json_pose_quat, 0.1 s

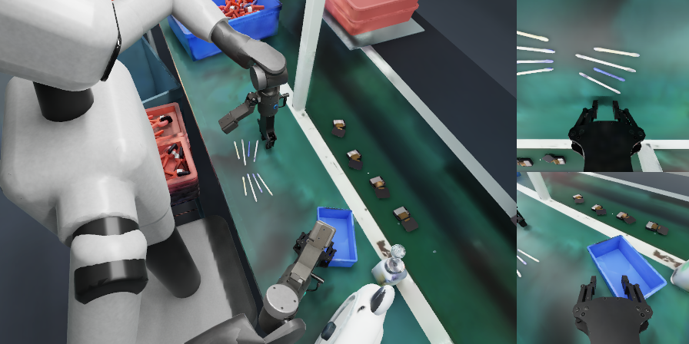R 380 -203 44, 70 50 -51, 59 -80 2, 48. L 384 152 21, 0 1 -100, 2 100 1, 29. Camera 128 -433 817, 20 51 -83, 93 -37 0
{"right": {"position": [0.380, -0.203, 0.044], "rotation": [0.147, -0.823, -0.276, -0.473], "gripper": 0.048}, "left": {"position": [0.384, 0.152, 0.021], "rotation": [0.000, 0.008, 1.000, 0.003], "gripper": 0.029}}

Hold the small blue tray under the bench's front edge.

{"right": {"position": [0.382, -0.203, 0.044], "rotation": [0.143, -0.823, -0.274, -0.476], "gripper": 0.005}, "left": {"position": [0.384, 0.152, 0.019], "rotation": [0.001, 0.007, 1.000, 0.004]}}
